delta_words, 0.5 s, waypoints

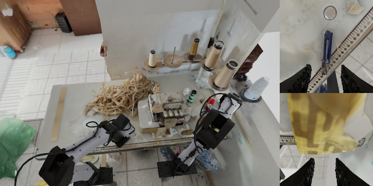R 418 902 333, 5 98 -19, 99 -2 14, 33. L -126 925 273, 13 99 10, 67 -1 -75, 46. Camera 990, -2 84 54, 100 2 0

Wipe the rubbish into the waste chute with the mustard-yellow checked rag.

R left 5 down 16 near 7 tipnear 4 tipleft 1 open 1 L right 5 down 13 near 2 cw 2 open 1
